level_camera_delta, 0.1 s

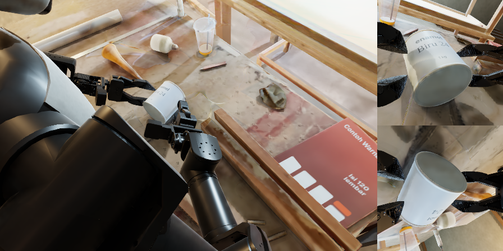R -134 716 543, -24 45 86, 39 -76 51, 38. L -235 711 619, 85 51 11, -40 77 -51, 38. Camera 769, -11 83 55, 99 13 0

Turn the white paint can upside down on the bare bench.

R492497503500500500499 L505497492499500500498
